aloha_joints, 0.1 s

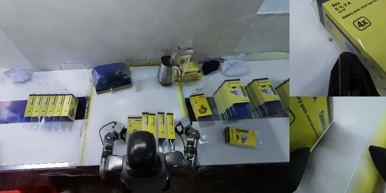R joints -5 -28 -23 -12 -6 40 60, 268 -245 30, 67 37 -64, 48 -88 -1, 82. L joints -5 23 3 -16 2 39 -47, 260 114 16, 55 -58 -60, -68 -73 8, 0. Camera -132 -6 1145, 49 -2 -87, -6 -100 -2
[-0.081, 0.401, 0.047, -0.278, 0.028, 0.684, -0.827, 0.00, -0.082, -0.497, -0.408, -0.211, -0.104, 0.694, 1.039, 1.00]

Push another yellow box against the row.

[-0.085, 0.374, -0.010, -0.288, 0.036, 0.669, -0.821, 0.00, -0.077, -0.452, -0.354, -0.292, -0.132, 0.768, 0.998, 1.00]
